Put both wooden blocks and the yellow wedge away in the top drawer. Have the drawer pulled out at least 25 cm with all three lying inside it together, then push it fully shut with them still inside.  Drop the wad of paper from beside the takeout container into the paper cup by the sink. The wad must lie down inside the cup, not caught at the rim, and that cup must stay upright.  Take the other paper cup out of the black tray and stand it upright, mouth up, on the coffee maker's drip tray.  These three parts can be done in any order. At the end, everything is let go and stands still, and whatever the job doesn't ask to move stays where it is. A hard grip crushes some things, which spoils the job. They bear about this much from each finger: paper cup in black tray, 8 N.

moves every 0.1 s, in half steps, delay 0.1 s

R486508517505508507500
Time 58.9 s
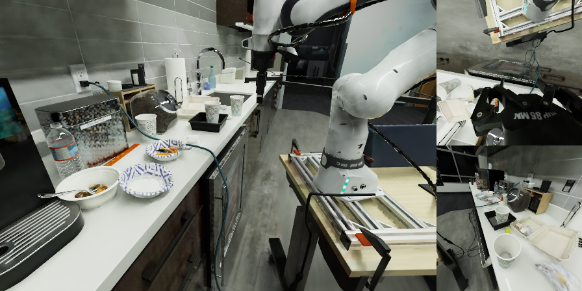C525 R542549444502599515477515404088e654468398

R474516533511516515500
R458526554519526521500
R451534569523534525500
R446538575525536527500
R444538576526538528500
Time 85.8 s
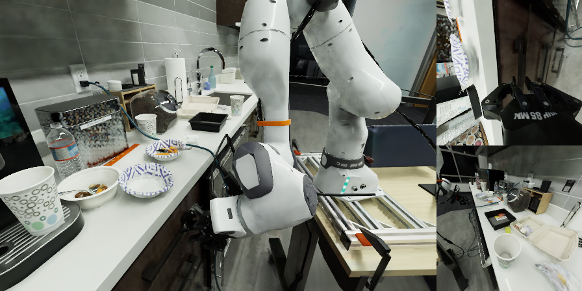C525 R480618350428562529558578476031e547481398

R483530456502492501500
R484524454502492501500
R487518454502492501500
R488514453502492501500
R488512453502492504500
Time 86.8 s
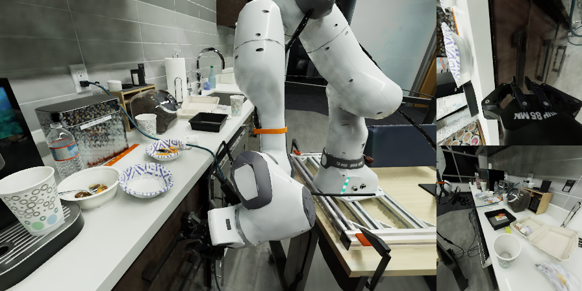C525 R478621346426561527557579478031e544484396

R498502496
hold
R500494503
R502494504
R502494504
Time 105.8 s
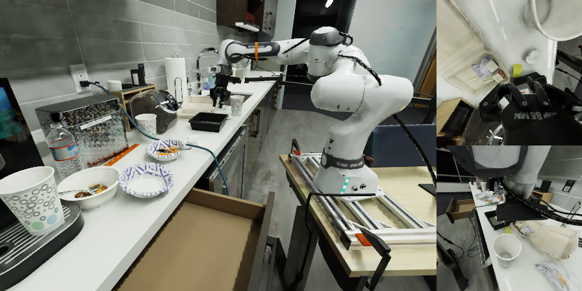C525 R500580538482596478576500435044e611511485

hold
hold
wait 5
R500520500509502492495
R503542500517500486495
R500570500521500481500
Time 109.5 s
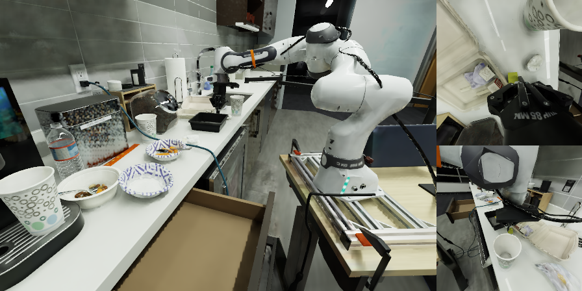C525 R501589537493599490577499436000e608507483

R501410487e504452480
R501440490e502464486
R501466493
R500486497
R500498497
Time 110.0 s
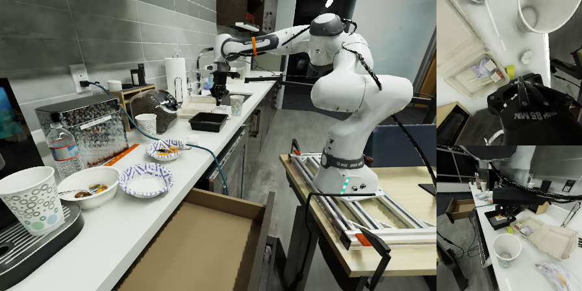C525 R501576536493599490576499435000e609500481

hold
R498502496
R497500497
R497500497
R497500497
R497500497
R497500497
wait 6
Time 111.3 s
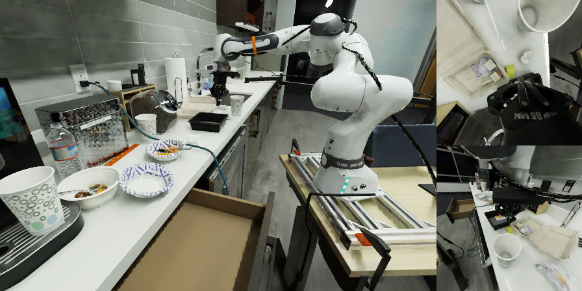C525 R501576535493599490576499435000e609500481

hold
hold
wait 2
R490516499503492500500
R480532499503486500500
R470550498503480500500
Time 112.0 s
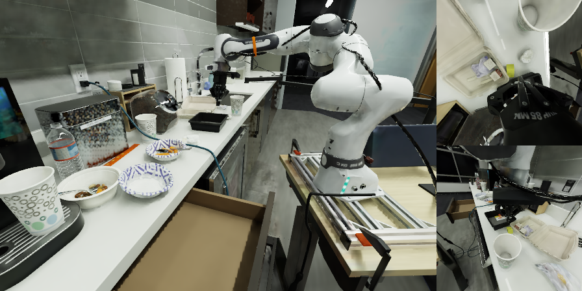C525 R501577535492599489577499437000e609501481

R463562500503476500500
R465560504503482500500
R470550511503488500500
R474540517504494501500
R479536521506498502500
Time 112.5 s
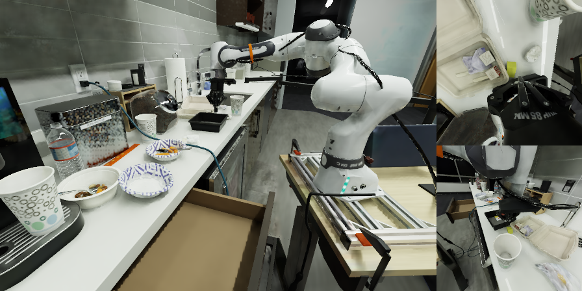C525 R498586531495599487584497446000e606505483

R480534520506500502500
R480536520506500502500
R480536517506500502500
R480538517506500502500
R480528517506500502500
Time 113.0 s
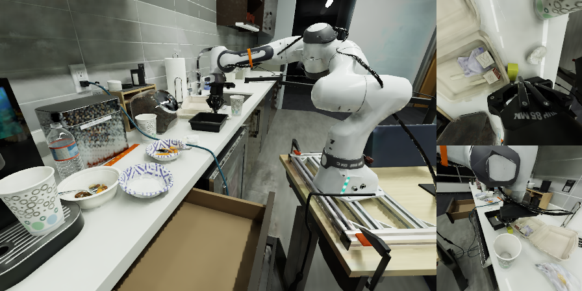C525 R498591531495599486585497447000e605508484

R480520517507500504500e483496498
R489512531510502501500e483488496
R500508543515502497500
R509504553518502494500
R517502563521502491500
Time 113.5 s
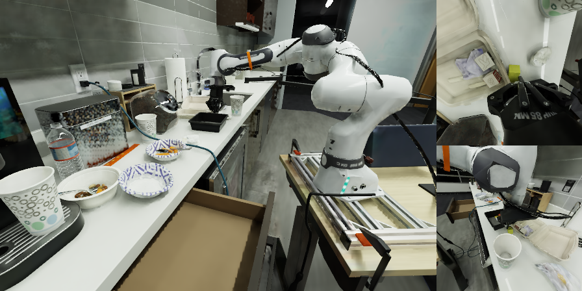C525 R497594533495599487585498447000e605509484

R522504567523504488500
R525504569523504488500
R525502569525504487500
R523502568525504487500
R528502575527504487500
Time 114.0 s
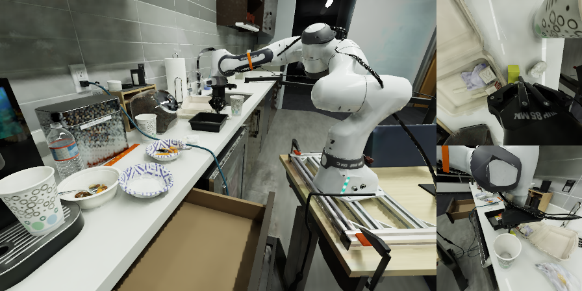C525 R502594540499600495584498445000e605507484

R532502579529504485500
R523502565523504488500
R512500547518504492500
R501466533517504493540e473458482
R495432527517504493540e470444474
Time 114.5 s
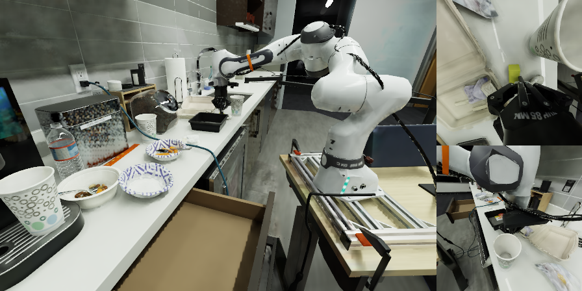C525 R507595548504600503583498445001e604505483

R493412526517506493540
R493404523517506493532
R497428519512506492523
R501456511508506494514
R501478508505504494505
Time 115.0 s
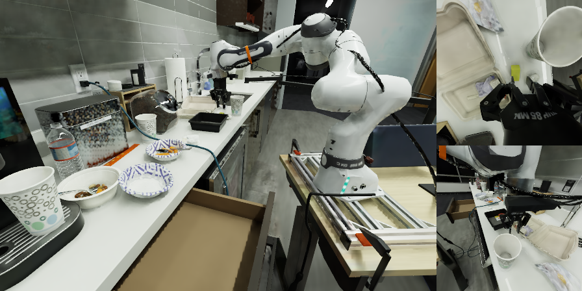C525 R506583551506599509583500444042e602499480

R502492507504504495500
R502494507504504495500
R502494507504504495500
R499492507503504497500
R499490504
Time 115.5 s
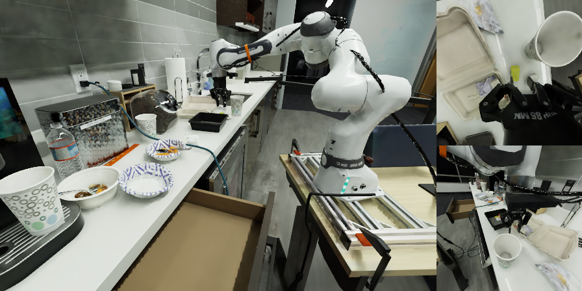C525 R506582551507599510583500444044e601498479

R499492504
R502496501
hold
R501504498
R501506498
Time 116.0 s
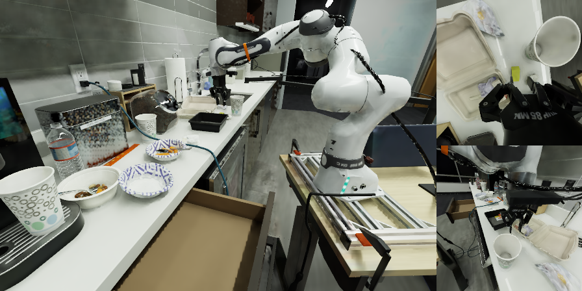C525 R506580552508599511582500443044e599497479

R500504497
R500504497
R498504496
R498504496
R498504496
R498504496
R500504497
R498502499
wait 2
R498530506501494498500
R494560513503486500500
R494566516504484498500
R493568520504486501500
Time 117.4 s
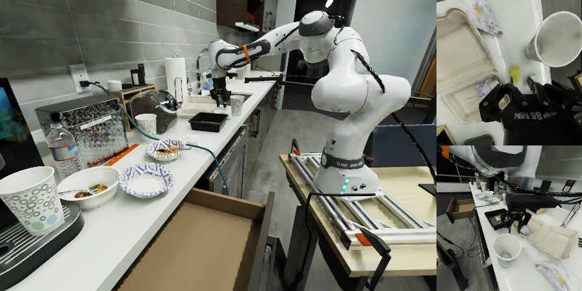C525 R507584551509599510582498443044e599498479

R492562522504488501500
R490552523506490502500
R490548523506490502500
R489532522506492502500
R493526518504492501500
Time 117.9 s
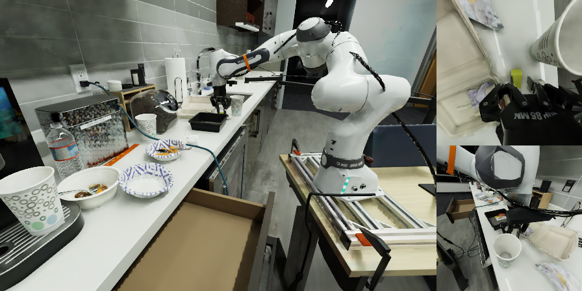C525 R507594552509599510584498445044e599502481

R493524518504492501500
R494524516504492501500
R494524516504492501460
R494524516504492501460
R497524516504494501460
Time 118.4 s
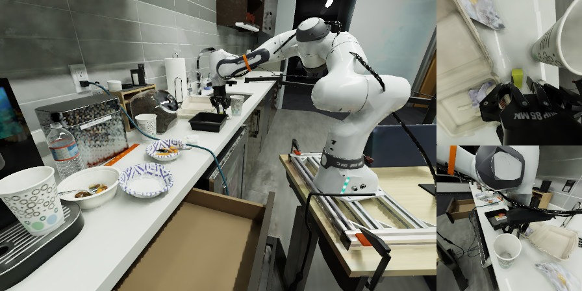C525 R506594553509599511584499446037e599503481

R499526513501494498468
R501526511501494498478
R499524510501494498488
R499522510503494500500
R498520511
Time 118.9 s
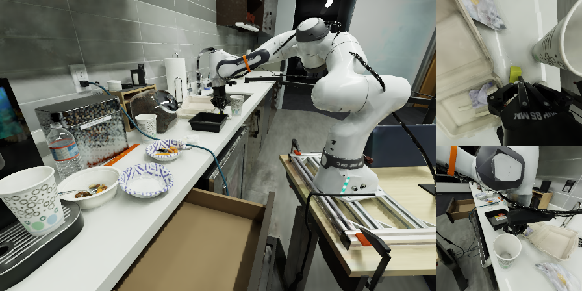C525 R506594553509599512584499446000e599502481

R498520511
R498520509
R498520509
R498520509
R498520509
R498520509
R495484503
R493448496
R489420488e494452476
R490396481e493438468
R497388476
R504390471502496494500
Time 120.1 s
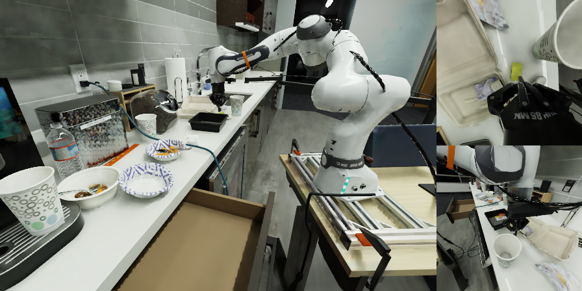C525 R503588552506599512584501446000e598500480

R510420477502496494500
R512450484501496496500
R515472489501496496500
R517484493
R515484495
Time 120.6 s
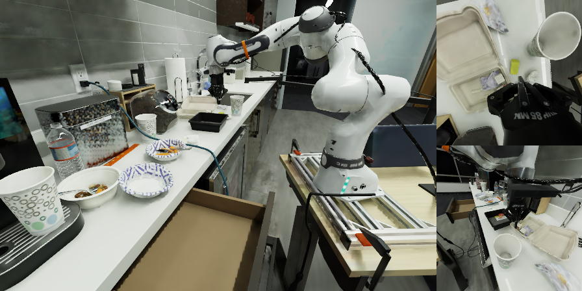C525 R502578549507599513584501447000e598494477

R512482495
R510482495
R507484495
R504488495
R501494498
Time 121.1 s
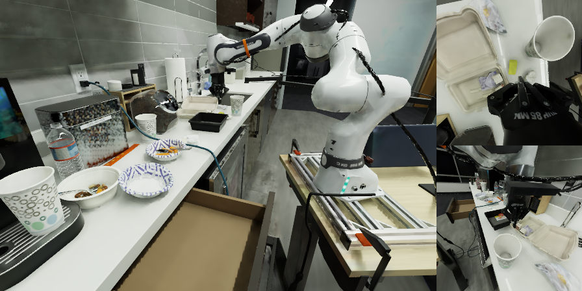C525 R504576549508599513585500448000e599493476

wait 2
R499506502
R499504502
R499504502
R497504503
R496504502
R496504502
R496504502
R496504502
R496504502
R496504502
R496502502
R496502502
R496500502
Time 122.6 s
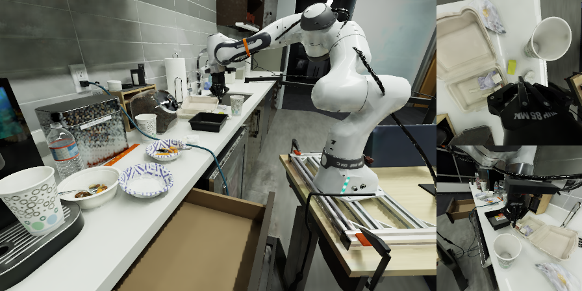C525 R505576548509599513585499448000e599492476

R497498503
R497498503
R497498503
R497518524500506500540
R498540546500512500540
R496542547500512500540
R493552544500512500538
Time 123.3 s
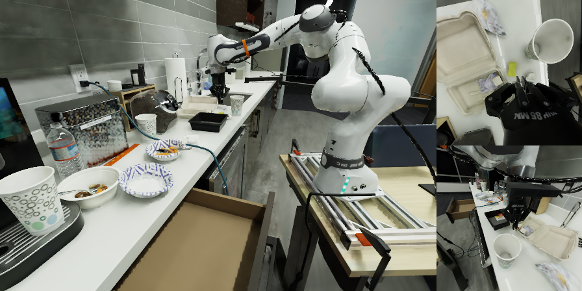C525 R505578551509599512584499446016e598493477

R493552539502510501529
R494552532503508500520
R495552524504506501510
R494538519504506501500
R494532516504506501500
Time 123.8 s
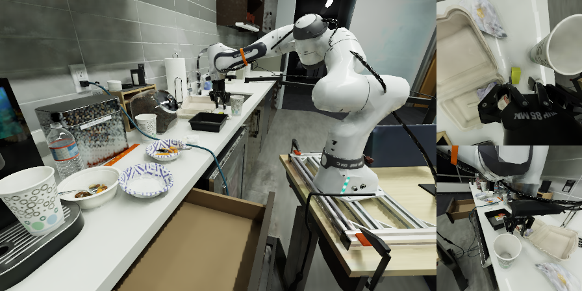C525 R506587556510599510582498443050e595500480

R495528515504506501500
R494522513506504500500
R494522513506504500500
R494522513506504500500
R495522512506506502500
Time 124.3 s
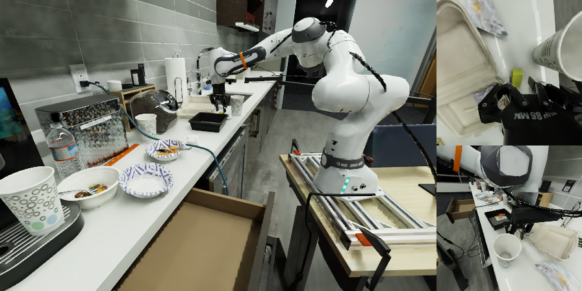C525 R506592557510599510582498443050e595502481

R495524512506506502500
R497524513504506501500e492504501
R498524511506504500500e490504499
R496518507506504500500
R493510505
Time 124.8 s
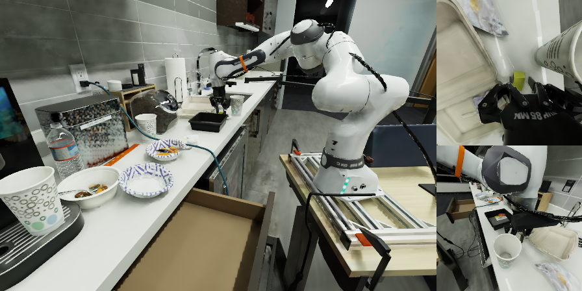C525 R506596558509599510582498443050e594504481

R495504503
R496502505
R496502505
R496502505
R497502503
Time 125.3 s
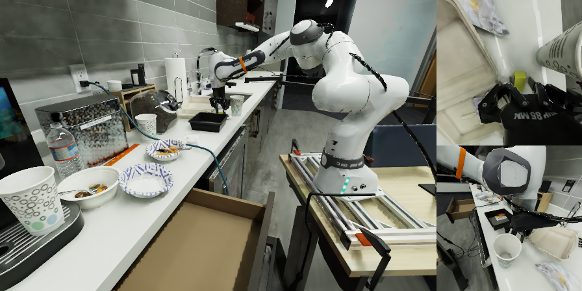C525 R506597558509599511582499443050e594504481

hold
hold
R503498503
R503496503
R503496503
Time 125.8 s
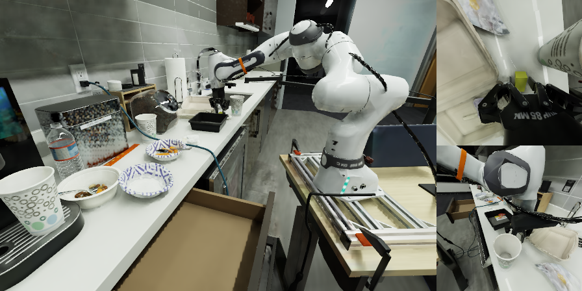C525 R505597558509599512581500441050e593504481

R502496501
hold
hold
hold
hold
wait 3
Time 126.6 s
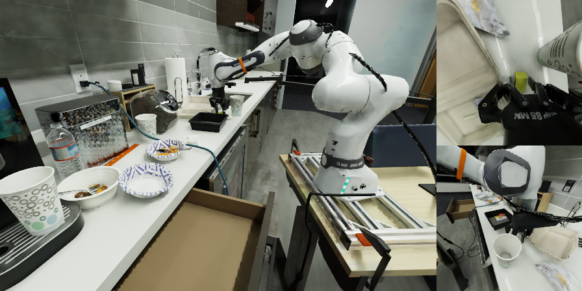C525 R505597558509599512581500441050e593504481

hold
R501502498500500500460
R501502498500500500460
R501500498500500500460
R501500498500500500463
R501500498500500500470
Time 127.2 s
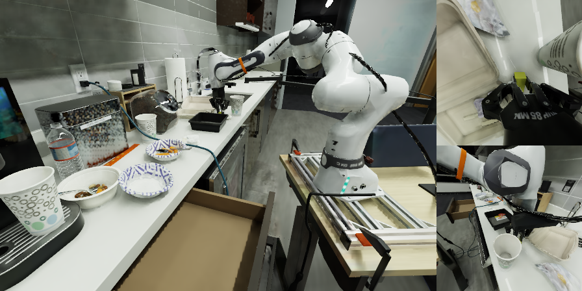C525 R505597559509599512581500441030e593504481

R501502498500500500470
R501500498500500500470
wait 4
R497464492
R495428485
R491404477
R495392466
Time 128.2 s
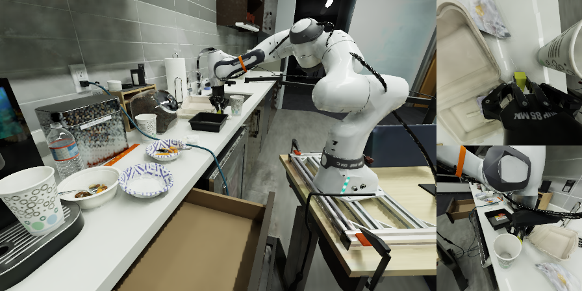C525 R504593559509599514581501442030e593502480

R501400459494502498490
R505414457494502498490
R510446467493502499490
R514474475493500499490
R514492481491500498490e505488494
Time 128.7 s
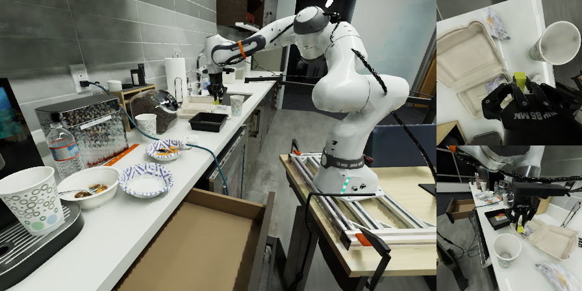C525 R502576555509598516581502442030e593494476

R513500485490502499490e504494498
R510500488493500499490
R509498492493500499490
R508496494
R507496495
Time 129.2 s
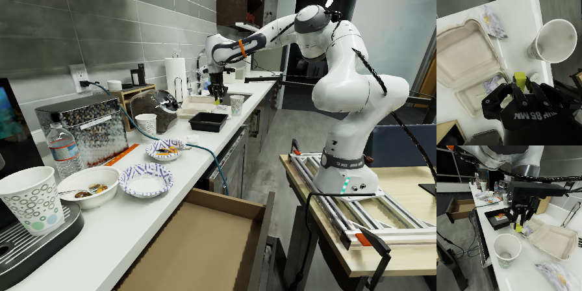C525 R503576553509599513581501441030e594493476

R504496498
hold
hold
hold
hold
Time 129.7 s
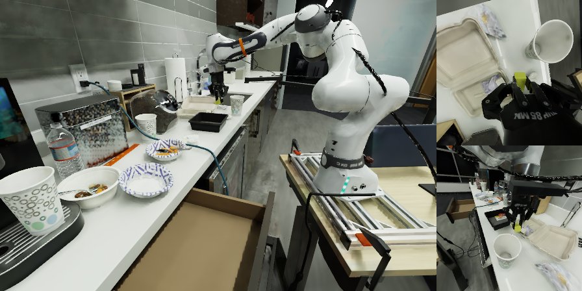C525 R504576552509599512581499441030e594492475

R495500472
R492498442
R491498428502502501490
R490496414
R489496406504506501490
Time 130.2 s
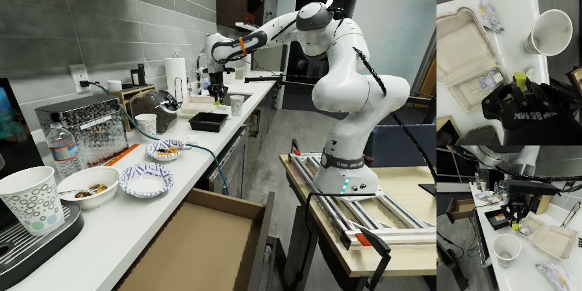C525 R503576546510599510582497443030e595490474

R489498400506508502490
R489498397506508502490e518440455
R489498397506508505490e516438451
R489496400507508504490
R490494401507508504490
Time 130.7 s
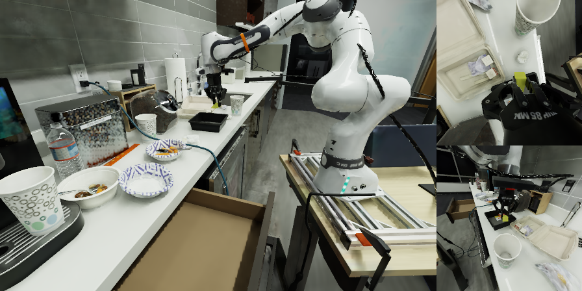C525 R500576528511599509581496441030e597483469

R489494400507508504490
R489496400508508507490
R487496402508508507490
R487496402508508507490
R485494402508506507490e500450439
